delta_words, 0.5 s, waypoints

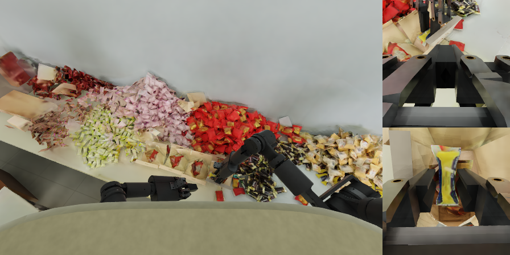R 132 805 344, -24 97 9, 35 0 94, 25. L 14 712 252, 72 64 25, 33 0 -94, 0. Base. Camera 865, 1 77 64, 100 -1 0

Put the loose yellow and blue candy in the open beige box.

R right 3 up 24 near 3 tipaway 0 open 1 L right 0 tipaway 0 B500500500
